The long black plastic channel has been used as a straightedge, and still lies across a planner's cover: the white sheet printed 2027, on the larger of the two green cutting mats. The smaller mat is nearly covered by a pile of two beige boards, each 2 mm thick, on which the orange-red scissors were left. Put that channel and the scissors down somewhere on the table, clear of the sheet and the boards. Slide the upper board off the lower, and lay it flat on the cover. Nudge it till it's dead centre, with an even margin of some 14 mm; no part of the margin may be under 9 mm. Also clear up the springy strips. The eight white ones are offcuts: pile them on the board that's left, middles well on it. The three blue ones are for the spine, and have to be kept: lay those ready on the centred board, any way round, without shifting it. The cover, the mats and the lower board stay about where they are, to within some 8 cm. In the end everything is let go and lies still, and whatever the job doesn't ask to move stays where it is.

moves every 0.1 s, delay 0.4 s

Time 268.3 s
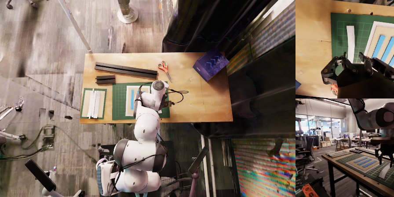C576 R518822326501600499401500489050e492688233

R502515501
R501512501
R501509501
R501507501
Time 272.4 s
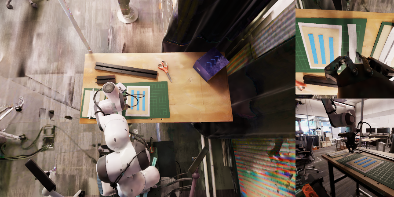C576 R443815320496600501400497495027e476685226

R470500498498504496490
R470499499498504496490
R468499499499504496490
R461498498499504496490
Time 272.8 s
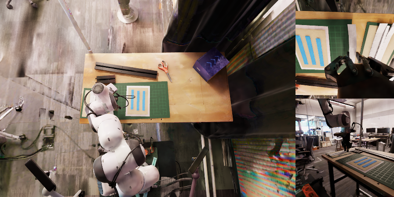C576 R428815319496600501400496497027e472687227

R455499497499504495490
R457500497499504495490
R463501498499504495490
R471501500499504496490
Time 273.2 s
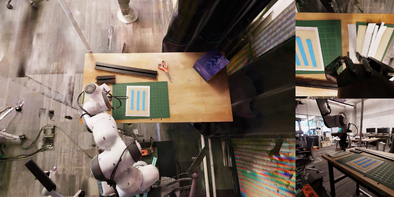C576 R417815318496600501400496499027e468689229

R481505501499504496490
R487507501500504496490
R492509500500504496490
R493509499500503496490
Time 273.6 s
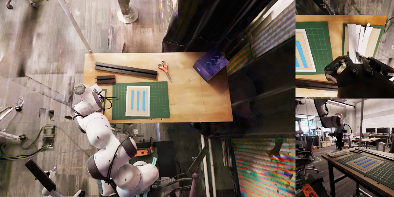C576 R402816317496600500400496500027e463692232

R495506500500503496490
R497505500500503496490
R499506501501503496490
R500505500501503496490
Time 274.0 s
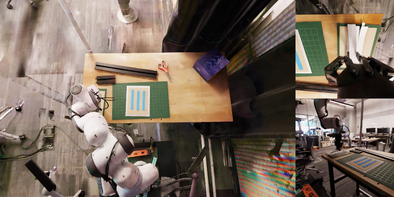C576 R398818317497600500400497501027e460694233

R500504500501503497490
R500503500501502497490
R500502501501502497490
R500502501501502497490
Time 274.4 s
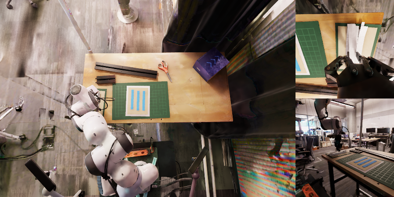C576 R397820317497600499400497501027e459695235

R500501501502502497490
R500500501502502498490
R500500501502502498490
R500499501502502498490
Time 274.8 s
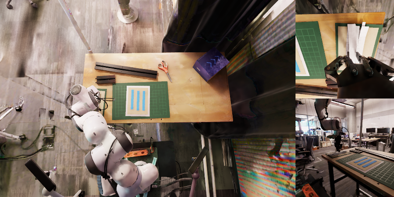C576 R397822316498600498400498502027e459696235

R500499500501502497490
R500499500501502498490
R499499499500502498514
R500499500500501499511
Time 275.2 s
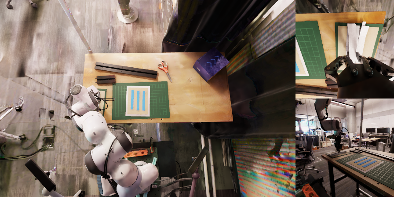C576 R397822317498600499400498501027e458696235

R501499500500501499511
R501499500499500499505
R501487499
R501474499
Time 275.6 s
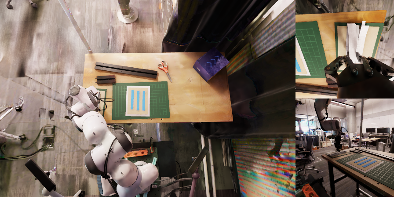C576 R397822317499600500400499503030e458696235

R501458499
R502444497
R503445495
R503451494
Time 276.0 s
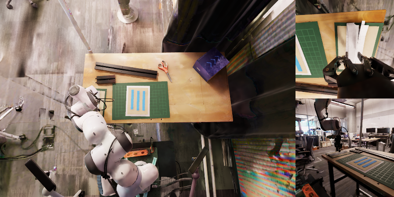C576 R397821317500600500400500503038e458695235

R503469493
R503484493
R502494493
R502498493
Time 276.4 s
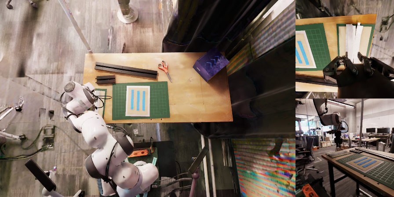C576 R396808318501600501400501504038e460693232

R501498494
R501498495
R501498496
R501498496
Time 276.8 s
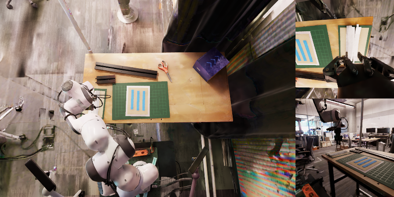C576 R397802318501600501400501504038e462691230

R502499497
R502500498
R502500499
hold
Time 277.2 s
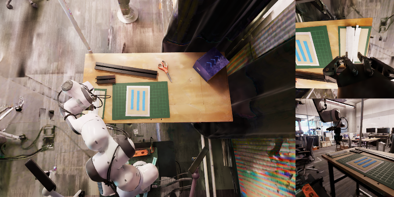C576 R397802317501600500400501504038e462691229

hold
hold
hold
hold
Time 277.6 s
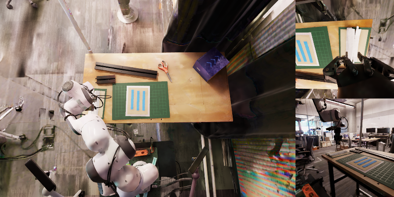C576 R397802316501600499400501503038e463690229

hold
hold
hold
hold
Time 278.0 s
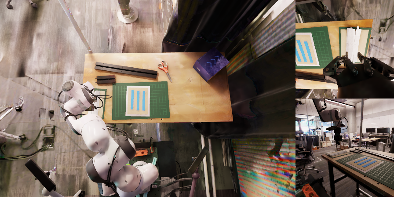C576 R397802316501600499400501503038e463690229

hold
hold
hold
hold
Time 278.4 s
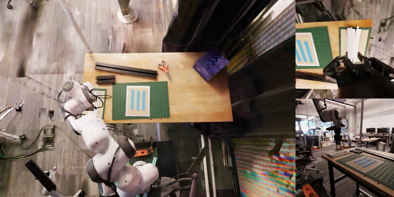C576 R397802316501600499400501503038e463690229

hold
hold
hold
hold
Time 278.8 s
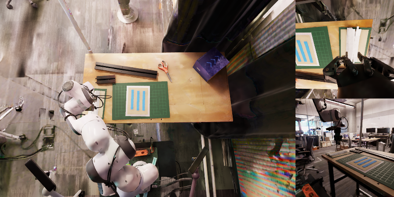C576 R397802316501600499400501503038e463690229

done
